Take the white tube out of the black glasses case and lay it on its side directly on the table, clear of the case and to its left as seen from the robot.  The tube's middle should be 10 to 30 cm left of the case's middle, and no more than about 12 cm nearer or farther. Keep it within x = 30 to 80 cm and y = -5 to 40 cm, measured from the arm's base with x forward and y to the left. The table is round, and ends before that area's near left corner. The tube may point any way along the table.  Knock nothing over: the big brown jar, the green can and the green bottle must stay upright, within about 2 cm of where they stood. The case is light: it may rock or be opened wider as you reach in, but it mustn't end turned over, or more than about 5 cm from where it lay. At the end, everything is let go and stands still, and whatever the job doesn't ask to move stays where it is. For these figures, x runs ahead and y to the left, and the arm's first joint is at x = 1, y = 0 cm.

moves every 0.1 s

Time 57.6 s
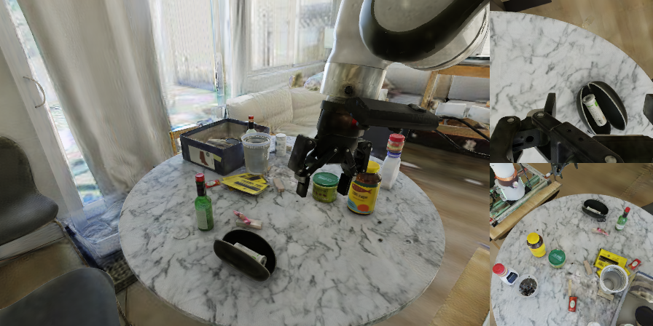C527 R531567346482597484409478465088e633462288

R489506507502496499460
R478511514503492498460
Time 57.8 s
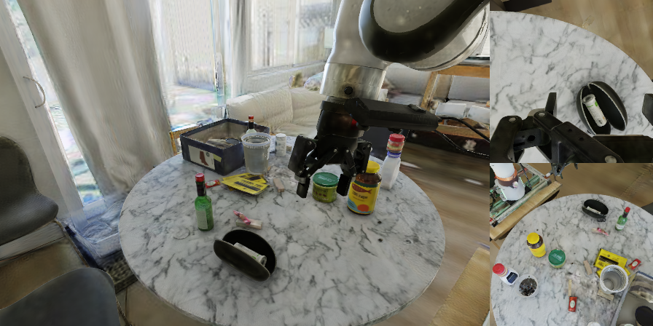C527 R531568346482597485409478464082e632461288

R468517521505488497460
R460522526505486496460
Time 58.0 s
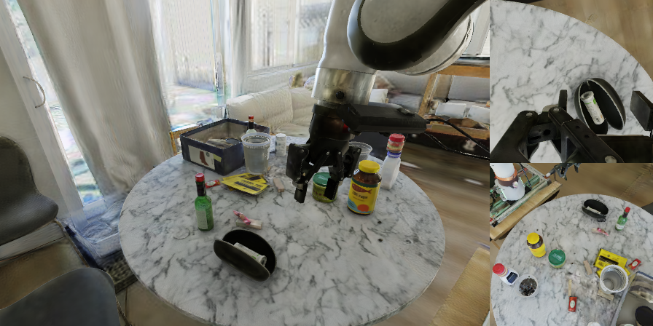C527 R528570348484598487411480459063e628460292

R455525529505484495468
R461521525504487496477
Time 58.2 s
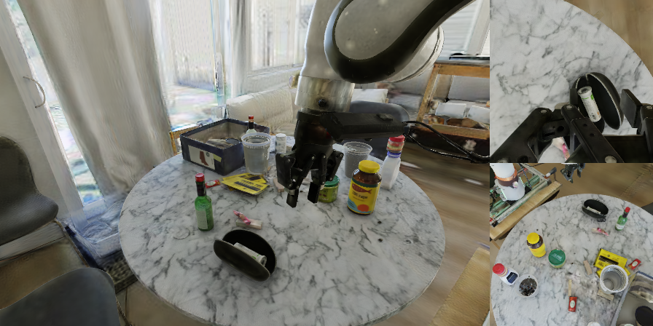C527 R524572351486598488413482454049e623459296

R461523525504487496486
R461524526505486496500
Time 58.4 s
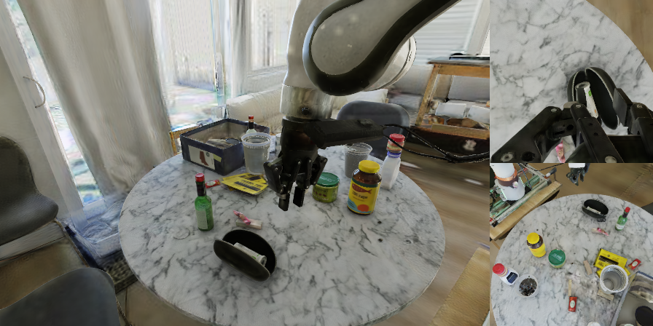C527 R519577354490599489416486447035e615458303

R459525527506485496500
R464521523505488497500
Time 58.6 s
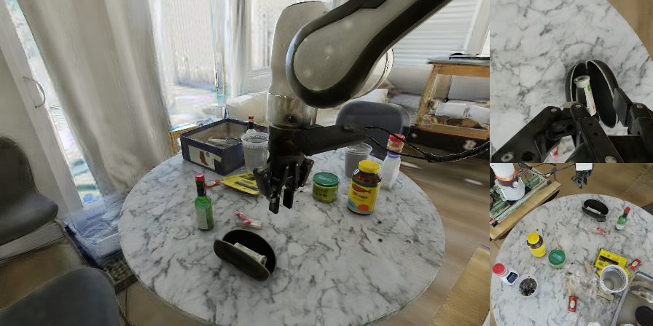C527 R514580357493599491420489441035e609459308

R464524523504487497500
R465527525505487497500
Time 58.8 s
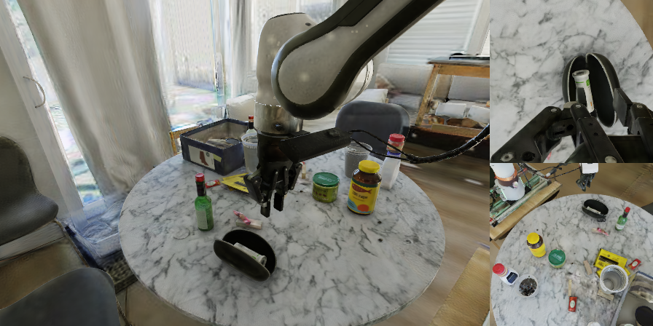C527 R511583358495600492422491438035e605459311

R465528525505486497500
R467526522505488498500
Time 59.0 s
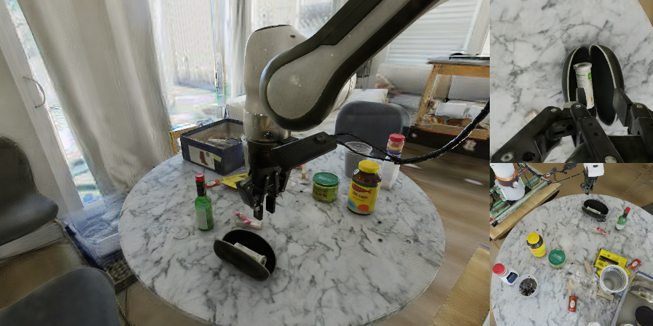C527 R506588362497600495427495432035e598461316

R471524519503490499500
R476521516503491499500
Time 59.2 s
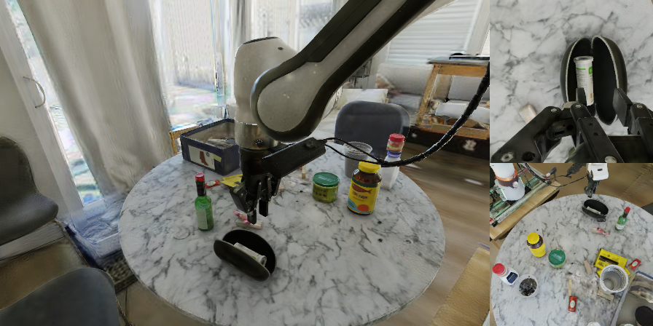C527 R504591364498600496429496429035e595463319

R480517513503493499500
R483514511503494500500
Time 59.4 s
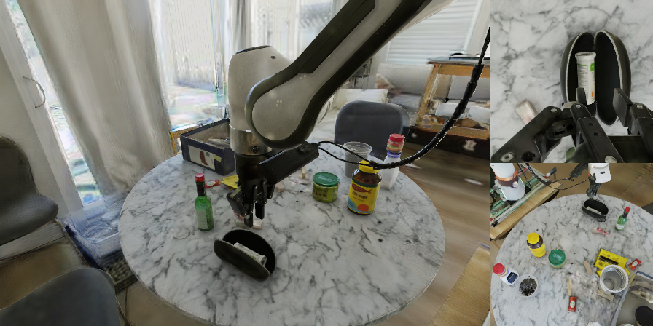C527 R502595365500600497432498427035e591464323

R484511509502495500500
R486509508502496500500
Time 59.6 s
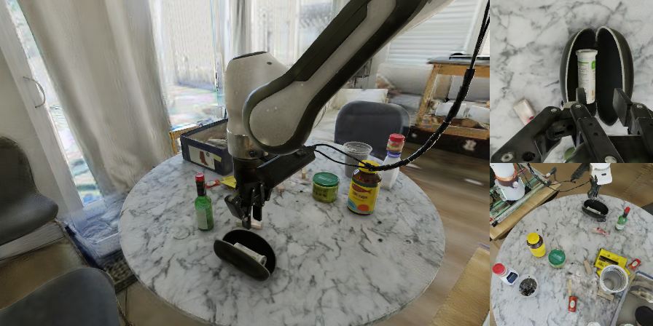C527 R501597366500600498433498426035e590465324

R487507508502496500500
R487507507502496500500
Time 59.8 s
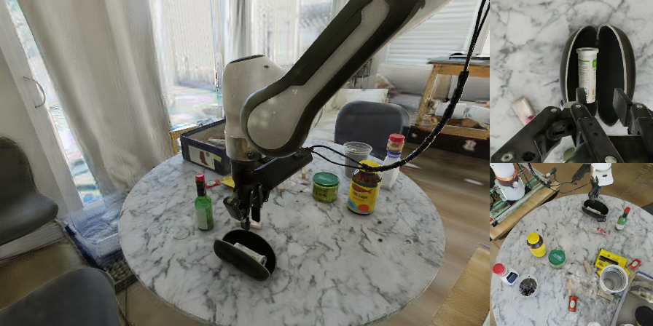C527 R500598367501600498434499425035e588466325

R487507507502496501500
R488506506502496501500
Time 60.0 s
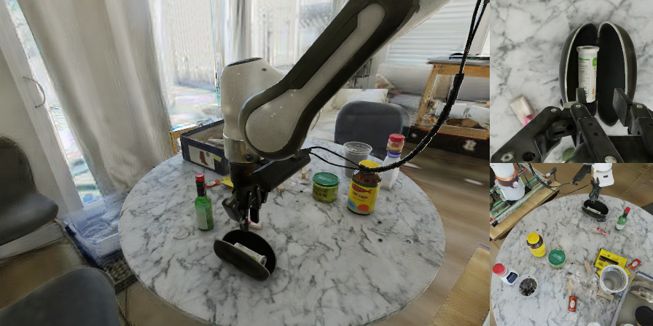C527 R499599367501600498435499424035e587467326

R490504506502497501500
R491501505502497501500
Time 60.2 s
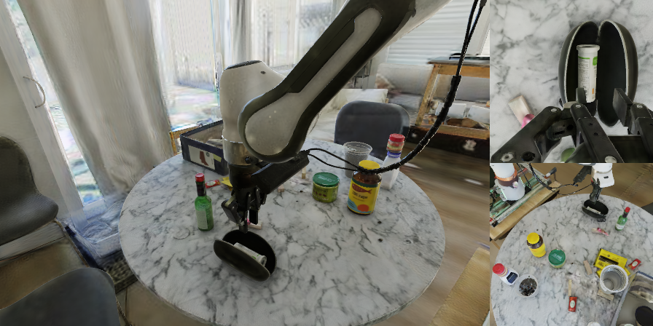C527 R499600367501600499435499424035e587467327

R492499505
R493498504
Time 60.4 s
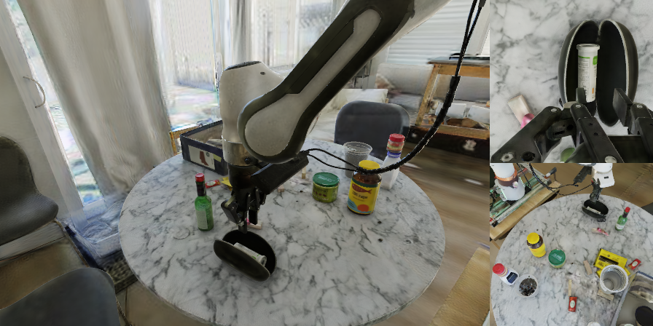C527 R498600367500600499436499423035e587467327

R493498504
R494499503
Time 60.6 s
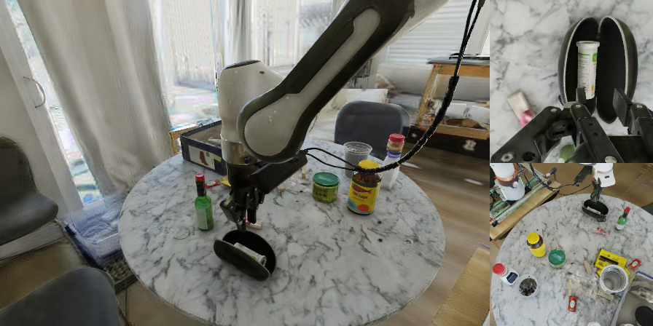C527 R498600368500600499436500423035e587467327

R496500503
R498501502
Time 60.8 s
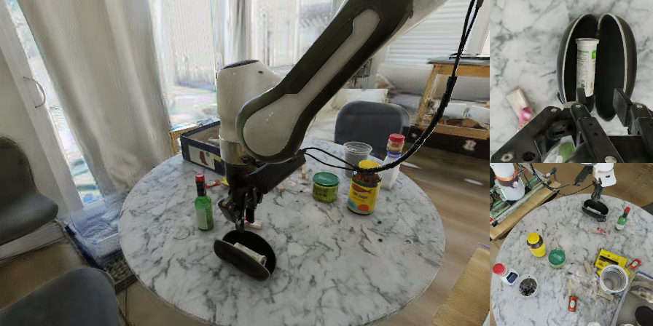C527 R497599368500600500437500422035e586467327

R500501502
hold
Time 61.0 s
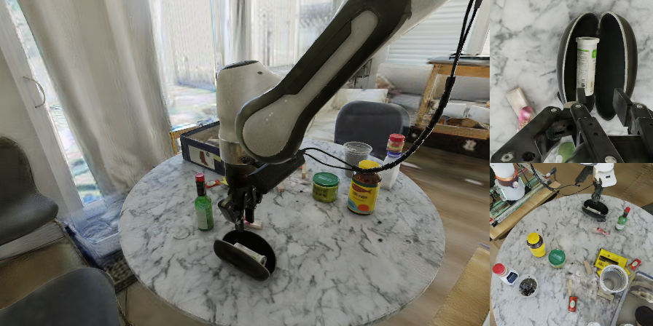C527 R496600368500600500437500422035e586468327

hold
hold
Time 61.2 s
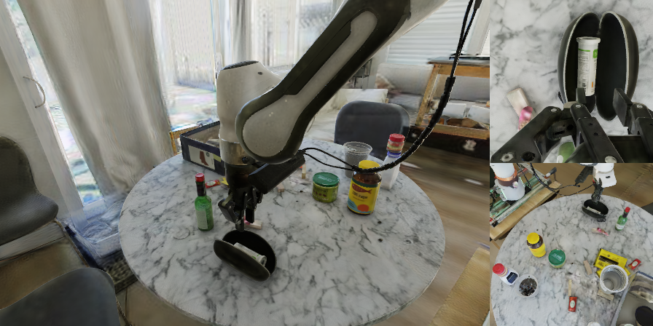C527 R497600368500600500437500422035e586468327

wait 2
R498510500
R496520500
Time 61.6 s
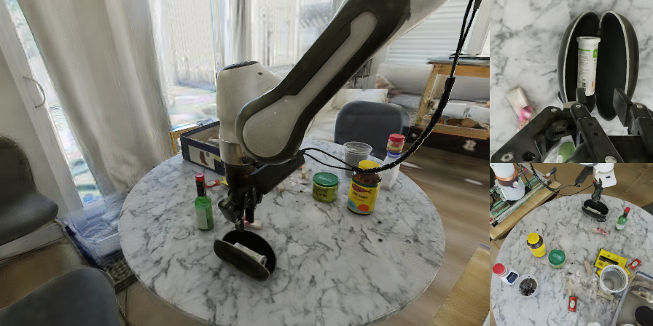C527 R496600369499600500437500422035e585468328

R496535500
R497546499
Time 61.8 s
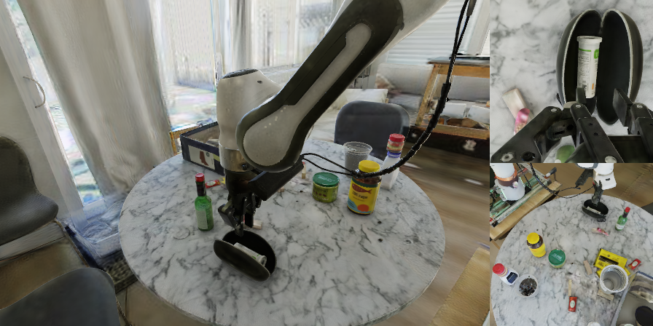C527 R496605369499600500438500421035e583470329

R498538499
R499534499499503499500
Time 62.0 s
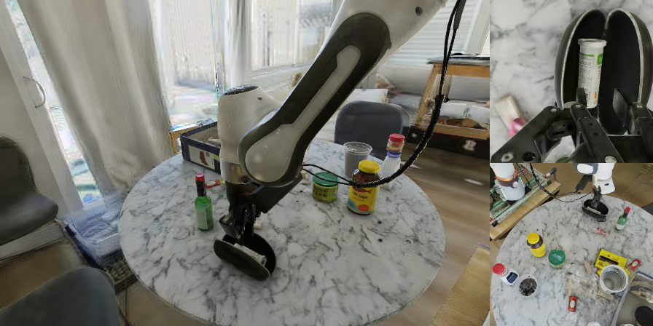C527 R496612368500600500439500421035e580472332

R498528500500503499500
R497520501500503500531
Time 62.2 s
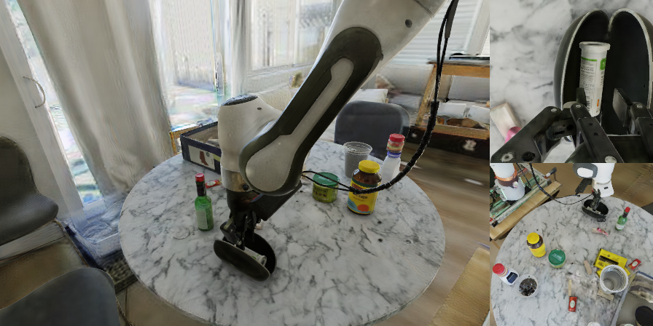C527 R496616368500600500439500421036e578474333

R497515500501503500531
R499509501500503500529
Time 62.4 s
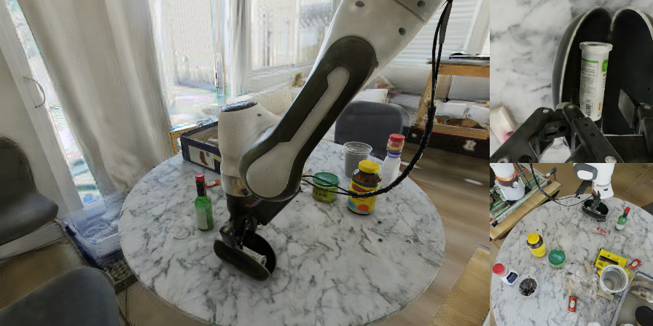C527 R496618368500600500439500421050e577475334

R500505501500503500520
R504504504500503500490
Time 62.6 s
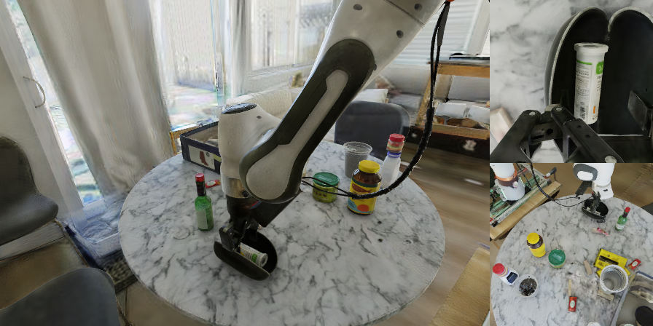C527 R496619368500600500439500421064e577475334

R507504508501503500481
R509507508500503500478
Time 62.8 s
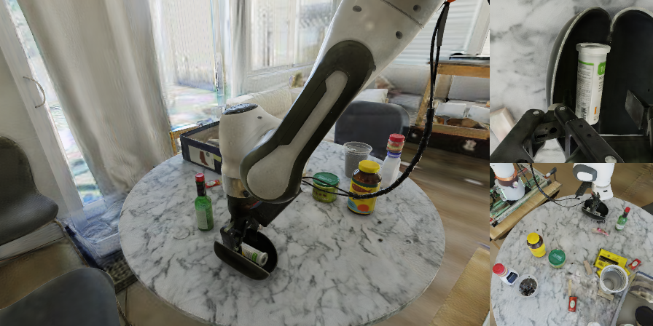C527 R497619370500600500438500421054e576476335

R510511507500503500486
R508513503500502500495
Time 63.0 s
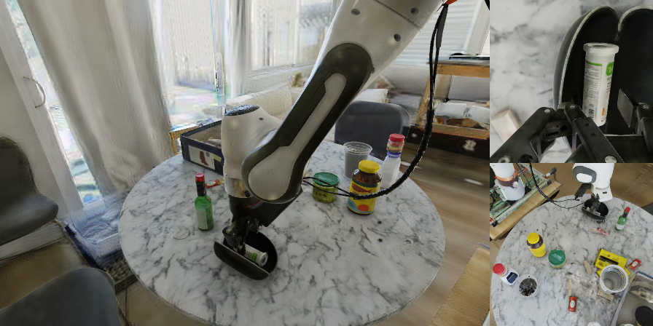C527 R497620371500600500438500422044e576476335

R507514501
R505510498
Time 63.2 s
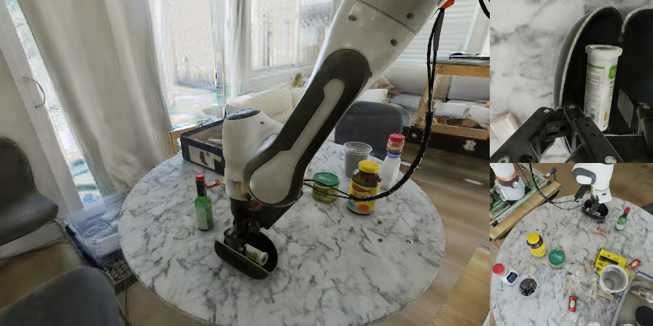C527 R498622371500600500438500422045e575477336

R505507498
R504504497
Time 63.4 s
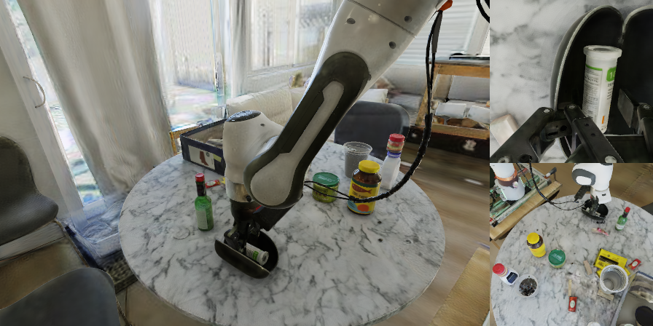C527 R498623371500600500438500421045e575477336

R505503498
R505502498
R505502498
R505502498
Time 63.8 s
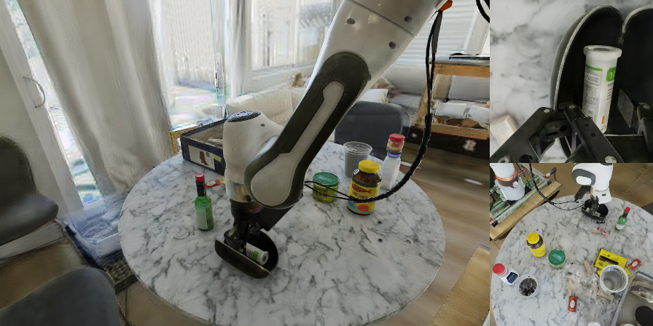C527 R498623371500600500438500421045e575477336

R505502498
R504502498
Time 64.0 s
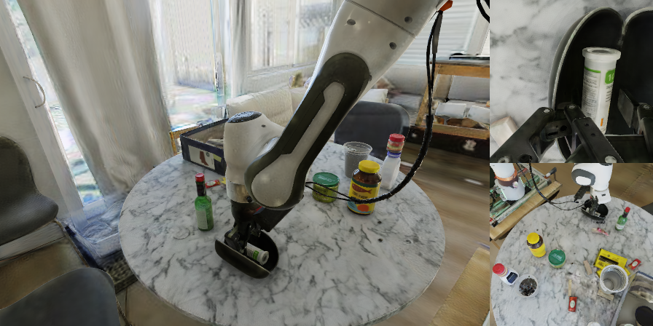C527 R498624371500600500438500422045e575477336

R503501499
R502500500
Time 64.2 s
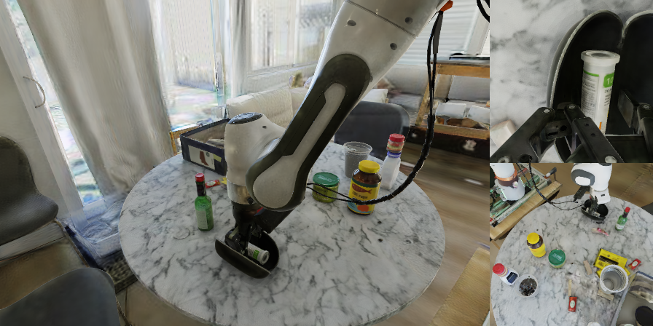C527 R499624371500600500437500422045e575477336

R501499500500501500460
R500499500500500500460
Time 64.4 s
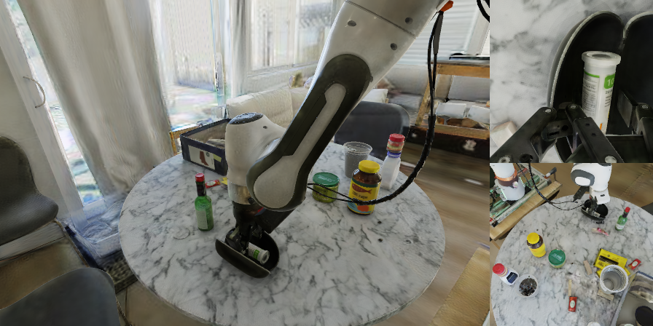C527 R499624371500600500437500423038e575477336

R500498499500500500460
R500499499500500500468
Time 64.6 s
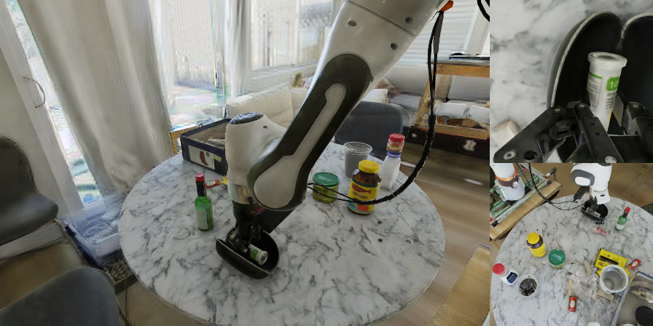C527 R499624371500600500437501423029e575477336

R500499499500500500471
R500499499500500500471
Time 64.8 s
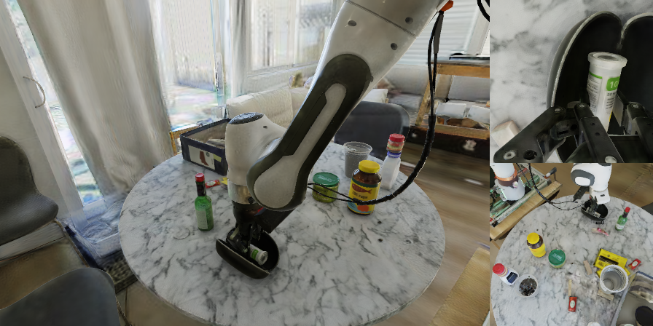C527 R499624371500600500437501423029e575477336

R500499499500500500471
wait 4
R500491499
R500483499
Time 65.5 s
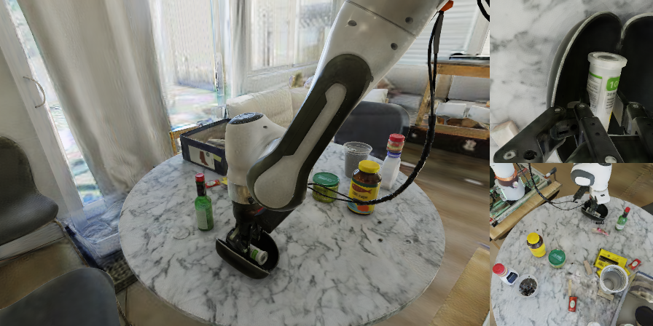C527 R499624371500600500437501423029e575477336

R500467499
R501452500
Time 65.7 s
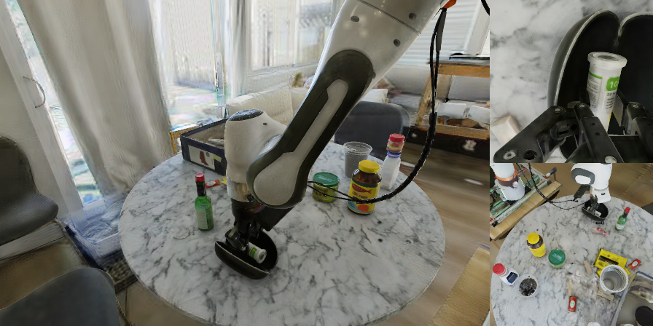C527 R498622371499600501437500423029e576477336

R503439499
R505433498
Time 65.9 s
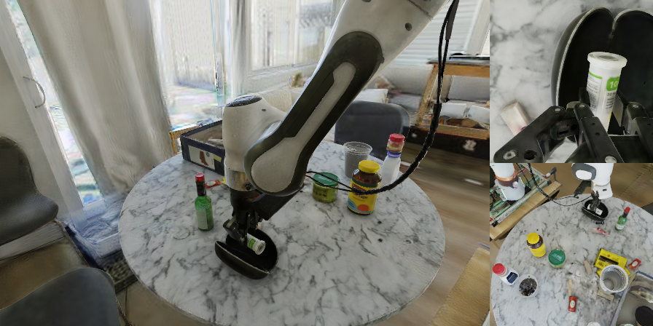C527 R497613372499600502436501423029e580473333

R506448496
R506467495
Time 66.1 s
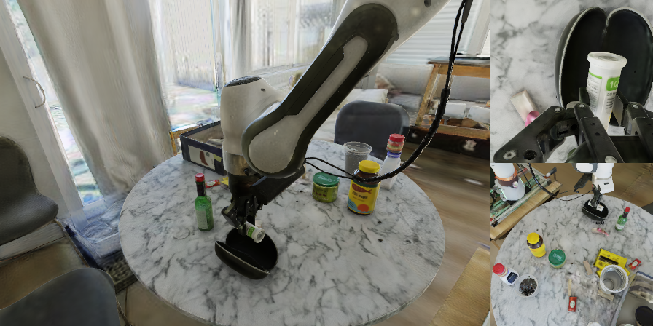C527 R497605372499600503435502424029e583470330

R507484495497498499490
R506495495496498499490
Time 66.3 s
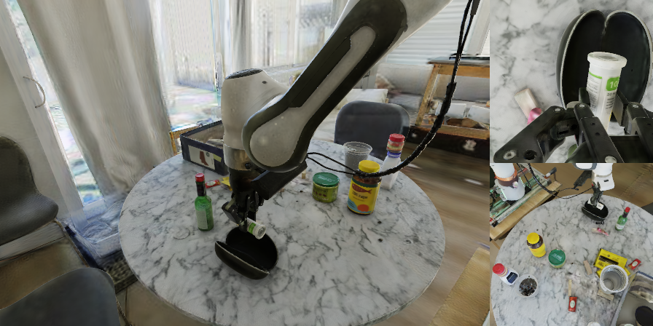C527 R498603372499600503435502424029e585469329

R504497496496498499490
R502496497497498499490
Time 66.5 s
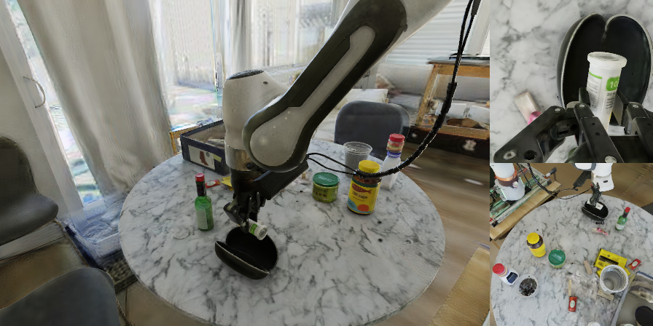C527 R499604371500600502436501424029e585469329

R501495498
R499495499
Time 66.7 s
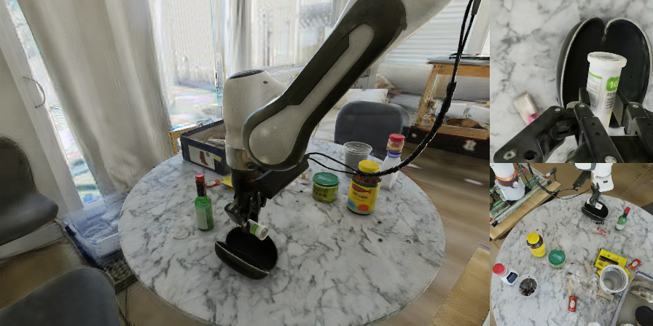C527 R499604371500600500436500423029e585468329

R498495500
R498497501
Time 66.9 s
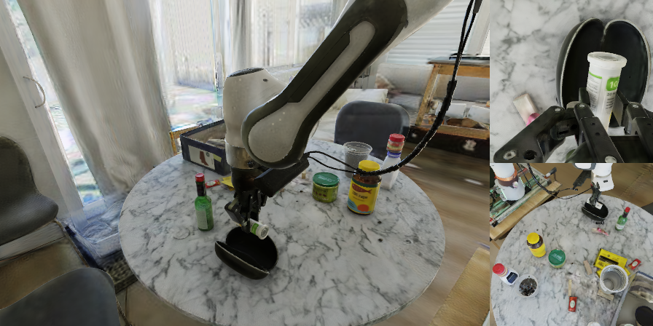C527 R499603371500600500437500422029e586468328

R498498501
hold
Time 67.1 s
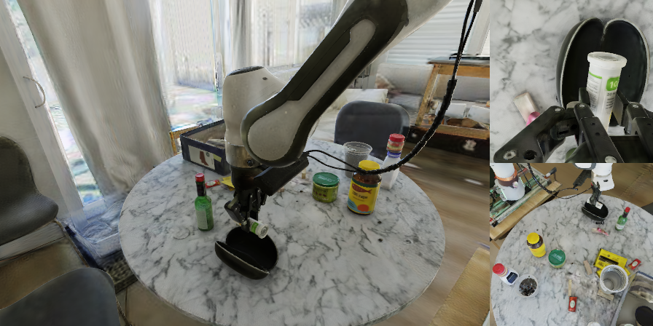C527 R499602371500600500437500422029e586468328

hold
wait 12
R489500491
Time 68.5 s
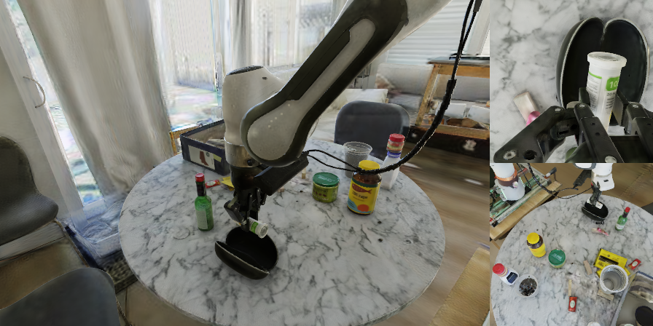C527 R499602371500600500437500422029e586468328

R479497481
R467497475
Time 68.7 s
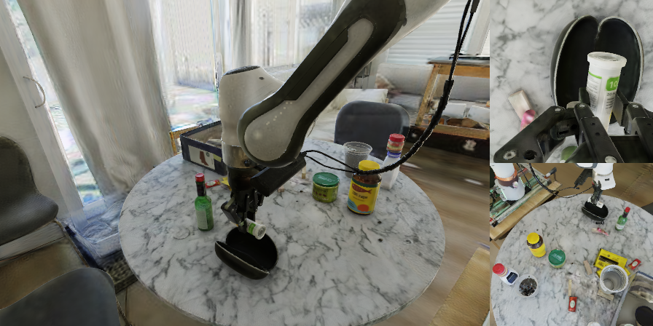C527 R496602368500600500438500422029e585468328

R459498472
R455500474
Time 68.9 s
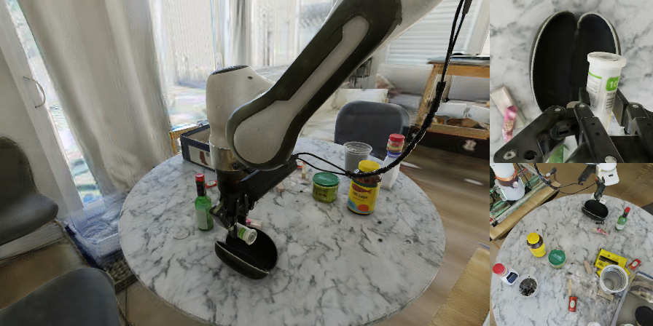C527 R491601363500600499438499422029e583469328

R464502483
R463507490
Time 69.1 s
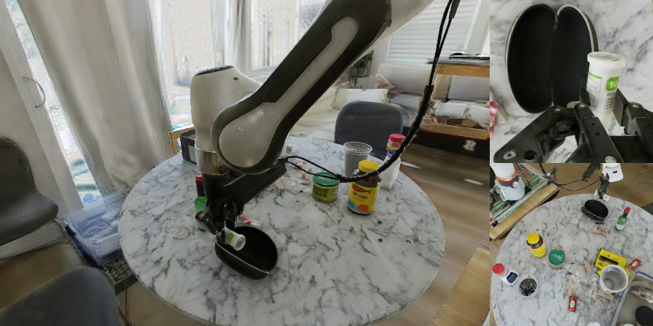C527 R485601360499600499438499422029e580471328

R461512495
R456516497
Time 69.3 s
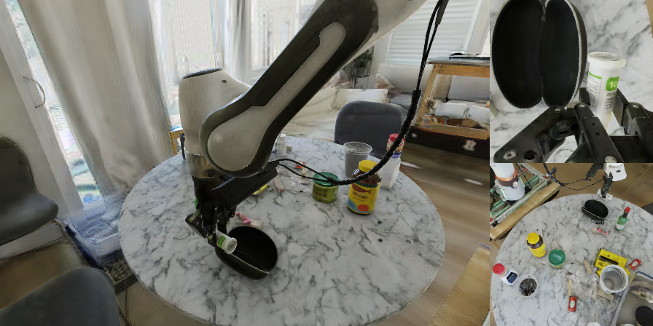C527 R480602358499600499438499422029e576473329

R462515498
R464523502
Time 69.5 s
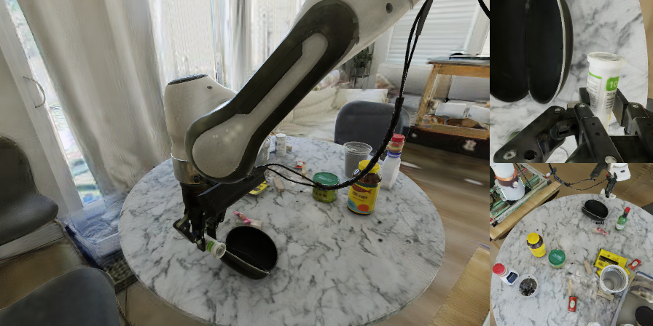C527 R474604357499600498438498422029e572476330

R465528506
R464533509
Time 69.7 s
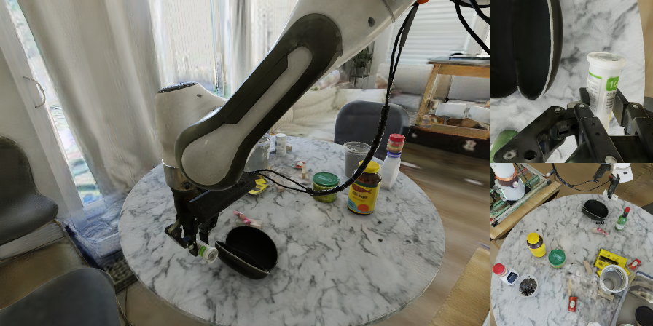C527 R471606357499600498438498422029e570479331

R469529509
R475530510
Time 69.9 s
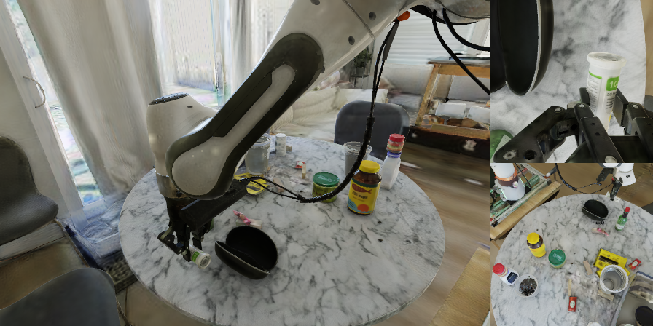C527 R466612357500600497438498422029e565484333

R480529511503501499490
R484526511503501499490
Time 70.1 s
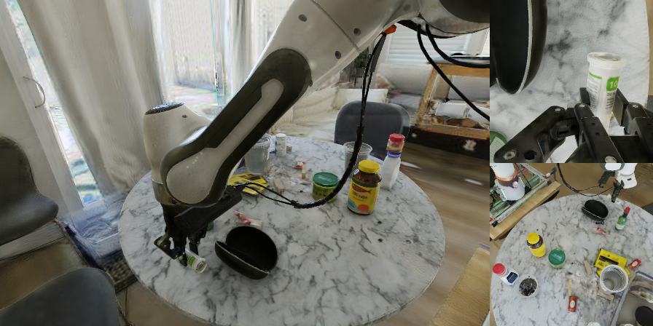C527 R463616358500600497437498422029e562488335

R486523510503501500490
R489518509503501500490
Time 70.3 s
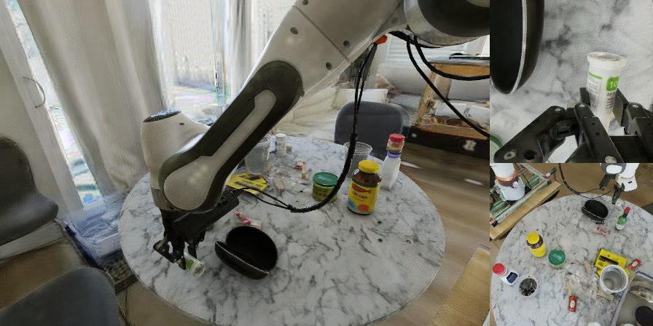C527 R462619359501600497437498422029e560491336

R491515508503501500490
R493512507504501501490
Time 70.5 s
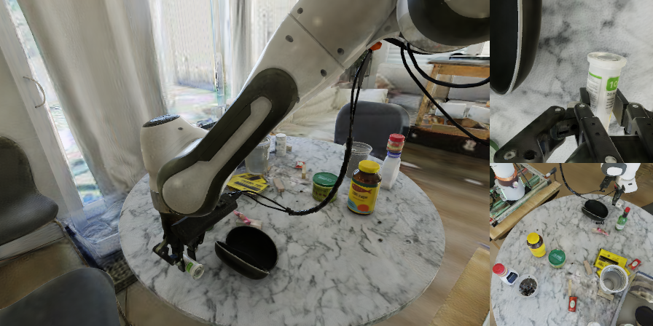C527 R462622359501600497437498422029e559492336

R494511506504501501490
R494511506504501501490
